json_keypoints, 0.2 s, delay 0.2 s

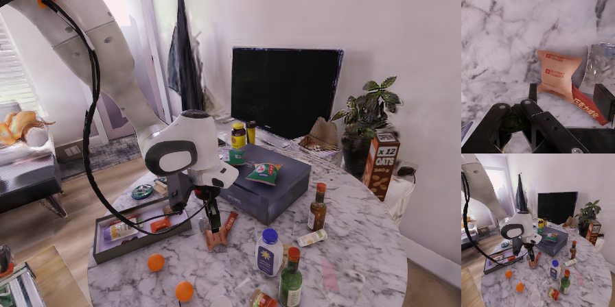R 480 -39 86, 2 0 -100, 55 84 1, 63. Camera 150 -427 588, 66 59 -47, 64 -76 -6
{"arm": {"points": [478.5, -38.8, 206.4, 457.7, -74.1, 86.2, 503.1, -4.2, 86.7]}}

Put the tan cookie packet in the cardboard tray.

{"arm": {"points": [485.9, -37.9, 204.4, 462.5, -72.6, 84.4, 508.3, -2.8, 84.4]}}
